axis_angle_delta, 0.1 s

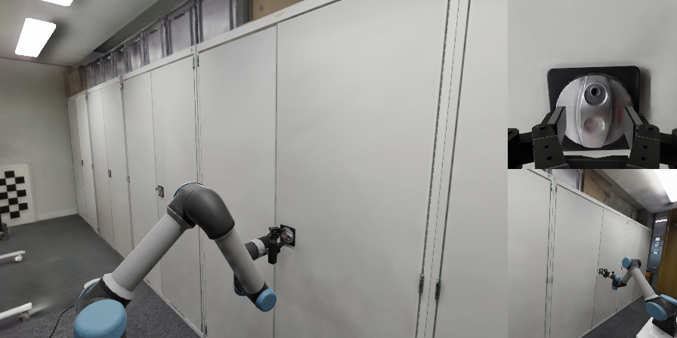R 758 28 241, 100 1 0, 0 4 -100, 48. Camera -153 -727 728, 69 71 -14, 72 -69 0

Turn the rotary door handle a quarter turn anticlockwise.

position: 0.2 0.2 0.1; rotation: -0.20 -0.05 0.98 0.2; gripper: 4.8
